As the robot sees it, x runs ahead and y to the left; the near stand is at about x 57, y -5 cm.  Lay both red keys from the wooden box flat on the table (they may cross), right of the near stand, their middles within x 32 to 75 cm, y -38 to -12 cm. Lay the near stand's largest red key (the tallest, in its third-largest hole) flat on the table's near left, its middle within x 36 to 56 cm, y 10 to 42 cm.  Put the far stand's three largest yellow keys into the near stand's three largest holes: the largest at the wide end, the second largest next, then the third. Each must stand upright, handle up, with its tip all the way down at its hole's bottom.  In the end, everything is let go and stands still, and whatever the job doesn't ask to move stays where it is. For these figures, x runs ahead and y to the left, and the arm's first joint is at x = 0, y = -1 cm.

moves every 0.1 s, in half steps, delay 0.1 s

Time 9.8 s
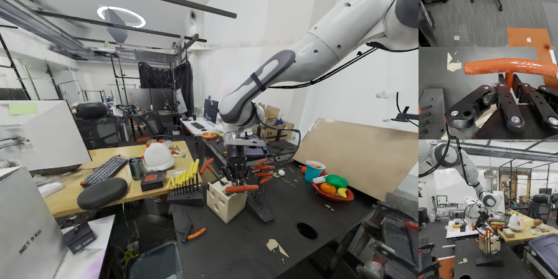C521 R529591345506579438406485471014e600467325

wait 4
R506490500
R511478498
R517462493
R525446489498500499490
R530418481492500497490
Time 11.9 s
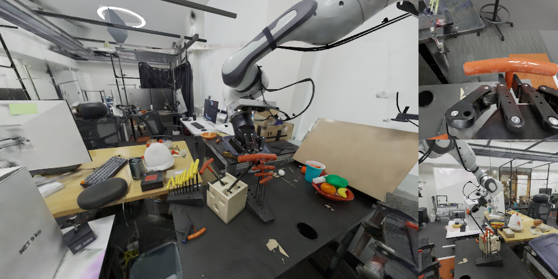C521 R537557337516566427405492471014e607453320

R500472487494506504490
R503474491496504505490
R504476495
R504484495
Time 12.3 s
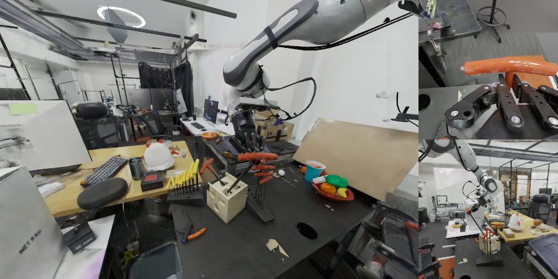C521 R536555335514565425404490473014e608452320

R501492496
hold
R498506499
R497508501
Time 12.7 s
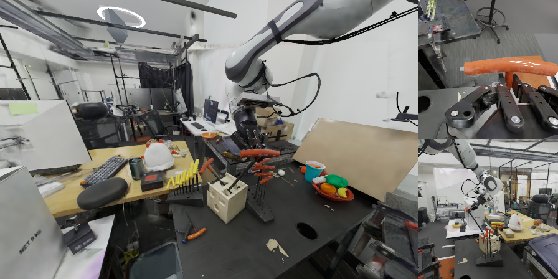C521 R537552335513565425404489474014e609450320

R497508503
R496506505
R496506505
R496506505
R496506505
R496506505
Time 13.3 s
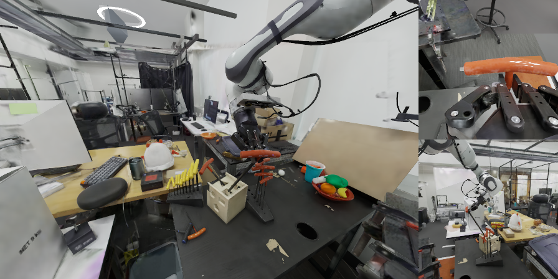C521 R537552334513565425404489474014e609450320

R497506503
R497504503
R499504504
R499502502
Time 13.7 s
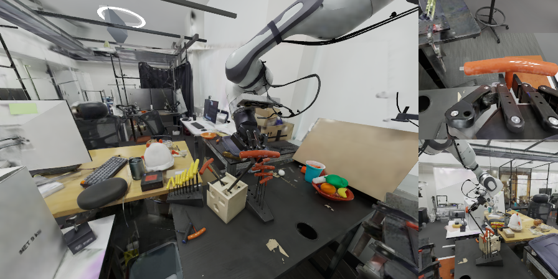C521 R537553335513565425404489474014e609450320

R499502504
hold
hold
hold
hold
